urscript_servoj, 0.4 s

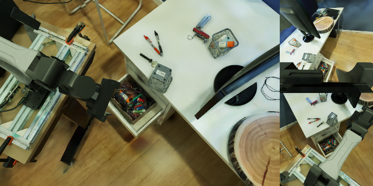R joints 1 73 63 -32 -9 6, 344 36 278, 73 17 -67, 5 -98 -19, 74. Camera 508 -100 1031, -12 26 -96, 90 43 0
servoj([0.0115, 1.2776, 1.1035, -0.5647, -0.1626, 0.1115])
rq_move(1)

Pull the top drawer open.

servoj([-0.0204, 1.5268, 0.7183, -0.0109, -0.5892, 0.3823])
